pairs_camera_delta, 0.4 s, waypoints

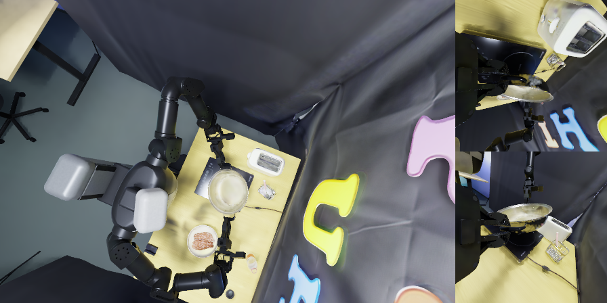R 0 420 1187, 13 -78 61, 39 61 69, 13. L -31 91 1240, 26 90 36, -30 43 -85, 14. Camera 1446, 0 -15 -99

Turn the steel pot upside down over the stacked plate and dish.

R: position x=-2 y=-4 z=-7 rotation rx=+0.5 ry=+0.8 rz=-1.7 grip=-13 | L: position x=+3 y=+6 z=-9 rotation rx=-0.5 ry=+1.8 rz=+1.8 grip=-14
